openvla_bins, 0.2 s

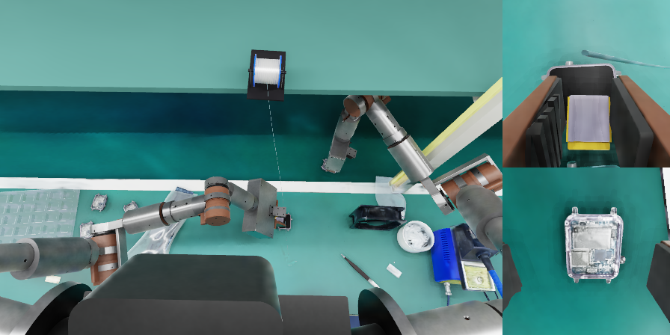R 263 -28 1002, 7 41 91, -33 87 -37, 68. L 85 153 931, 59 39 71, -11 91 -41, 23. Camera 953, 0 -40 -92

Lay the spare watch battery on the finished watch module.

127 131 132 127 129 129 239 133 131 131 128 128 128 39
